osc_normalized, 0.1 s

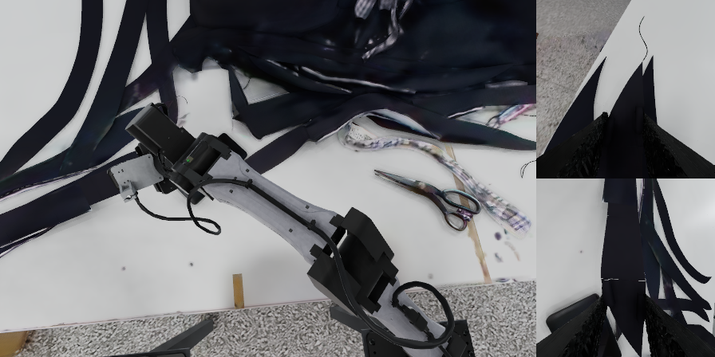R 396 216 98, 27 57 -77, 81 30 50, 46. L 191 886 70, -4 67 -74, 92 31 23, 45. Camera 146 9 750, 29 -3 -96, -9 -100 1

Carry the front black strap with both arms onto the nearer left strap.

[0.004, 0.011, -0.022, -0.002, -0.005, 0.005, 0.99, -0.002, 0.008, -0.026, 0.000, 0.000, 0.000, 1.00]
